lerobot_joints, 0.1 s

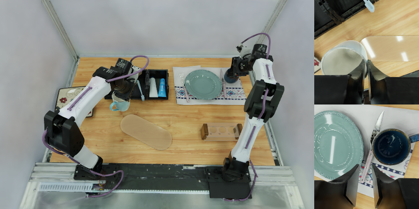R joints -17 130 115 -44 -28 -17, 525 -389 105, 55 33 -77, 22 -94 -24, 23. L joints -24 90 82 -57 2 3, 310 163 180, 36 -20 -91, -46 -89 2, 6. Camera -172 10 947, 51 2 -86, 2 -100 -1
{"right_j1.pos": -16.9, "right_j2.pos": 130.4, "right_j3.pos": 115.0, "right_j4.pos": -44.5, "right_j5.pos": -28.4, "right_j6.pos": -17.2, "right_grip.pos": 28, "left_j1.pos": -24.2, "left_j2.pos": 90.0, "left_j3.pos": 82.0, "left_j4.pos": -56.8, "left_j5.pos": 1.8, "left_j6.pos": 2.8, "left_grip.pos": 7}

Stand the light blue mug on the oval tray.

{"right_j1.pos": -17.3, "right_j2.pos": 131.9, "right_j3.pos": 118.3, "right_j4.pos": -40.7, "right_j5.pos": -34.2, "right_j6.pos": -21.8, "right_grip.pos": 28, "left_j1.pos": -29.3, "left_j2.pos": 83.5, "left_j3.pos": 78.6, "left_j4.pos": -56.2, "left_j5.pos": 1.7, "left_j6.pos": 3.7, "left_grip.pos": 0}
